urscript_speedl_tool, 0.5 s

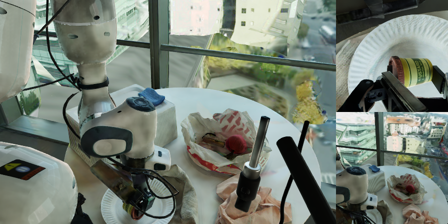R -103 651 520, -13 99 -3, -72 -7 69, 59. Camera 714, 0 53 85, 100 0 0

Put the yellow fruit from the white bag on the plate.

speedl(in_tool([0.000, 0.000, 0.002, -0.01, 0.00, 0.00]), a=5)
rq_move(35)
